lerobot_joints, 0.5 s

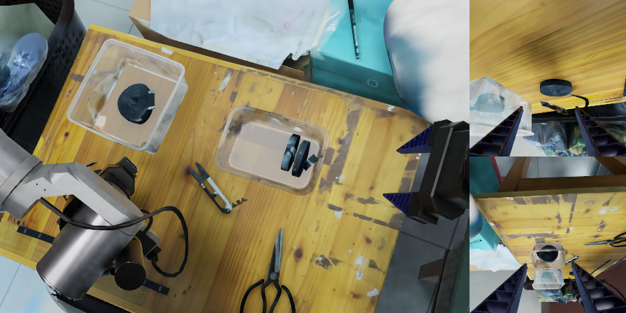R joints -63 -65 74 -78 -123 52 8, 396 -174 123, 0 50 -86, -100 -1 0, 65. L joints -68 46 -106 -122 38 97 97, 243 272 56, 24 47 -85, -89 45 0, 76. Camera 209 -142 857, 18 25 -95, 35 -92 -18
{"right_j1.pos": -63.3, "right_j2.pos": -64.6, "right_j3.pos": 74.2, "right_j4.pos": -78.0, "right_j5.pos": -122.7, "right_j6.pos": 52.5, "right_j7.pos": 8.1, "right_grip.pos": 63, "left_j1.pos": -67.7, "left_j2.pos": 46.2, "left_j3.pos": -106.5, "left_j4.pos": -122.4, "left_j5.pos": 38.0, "left_j6.pos": 96.7, "left_j7.pos": 96.8, "left_grip.pos": 73}

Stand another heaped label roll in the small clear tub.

{"right_j1.pos": -63.3, "right_j2.pos": -64.6, "right_j3.pos": 74.2, "right_j4.pos": -78.0, "right_j5.pos": -122.7, "right_j6.pos": 52.5, "right_j7.pos": 8.1, "right_grip.pos": 63, "left_j1.pos": -65.3, "left_j2.pos": 51.5, "left_j3.pos": -106.7, "left_j4.pos": -124.7, "left_j5.pos": 33.5, "left_j6.pos": 95.3, "left_j7.pos": 99.8, "left_grip.pos": 73}
